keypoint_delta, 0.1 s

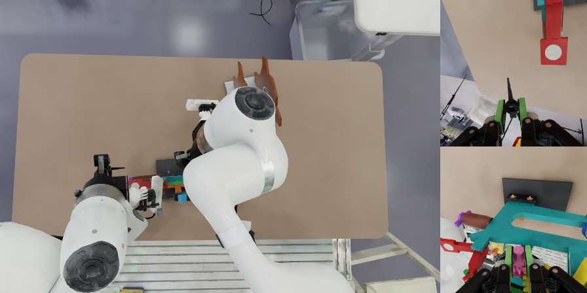R -21 797 15, -31 91 -28, 94 35 8, 14. L -219 740 4, -23 90 38, -1 39 -92, 16. Camera 1020, 6 99 8, 100 -6 0

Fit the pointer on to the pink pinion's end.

R500500500513505501487495499 L517496485489489521491501490
